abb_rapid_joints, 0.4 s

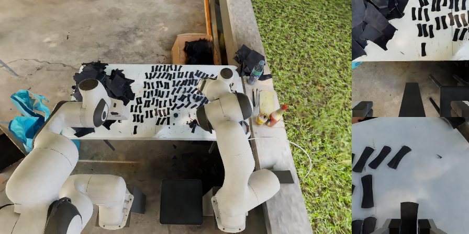R joints 27 52 -27 -99 40 163 42, 711 -317 59, 34 -10 -93, -36 -93 -3, 17. L joints 0 -38 -1 -159 1 120 44, 325 305 306, -2 1 -100, 0 -100 -1, 78. Camera -100 -32 1159, 47 2 -89, 2 -100 -1
T_ROB_R: MoveAbsJ [27.1,51.6,-27.3,-99.4,40.1,163.0,42.2], vmax, fine, tool0;
T_ROB_R: g_MoveTo 16.8;
T_ROB_L: MoveAbsJ [0.1,-37.8,-0.7,-159.5,0.7,120.3,44.4], vmax, fine, tool0;
T_ROB_L: g_MoveTo 77.6;

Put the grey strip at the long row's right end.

T_ROB_R: MoveAbsJ [22.1,71.4,-38.4,-67.3,35.2,144.6,67.7], vmax, fine, tool0;
T_ROB_R: g_MoveTo 12.4;
T_ROB_L: g_MoveTo 77.7;
